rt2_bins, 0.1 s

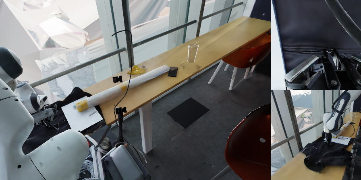R 592 30 38, -1 -1 -100, -2 100 -1, 17. Camera -299 -121 863, 65 -39 -66, -57 -82 -7

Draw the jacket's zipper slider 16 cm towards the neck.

0 128 136 128 128 128 128 255
